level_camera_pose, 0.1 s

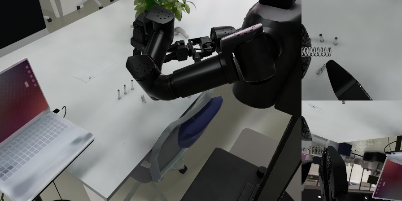R 6 695 1105, -98 17 -9, -15 -97 -20, 32. L -45 705 1078, -7 93 36, 83 25 -50, 14. Camera 945, 0 66 75, 100 0 0
R501674526402517491485403480032 L489676519493593536583525450014

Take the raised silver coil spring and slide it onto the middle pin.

R497675526402517491485403479032 L489676520493593536583525450000
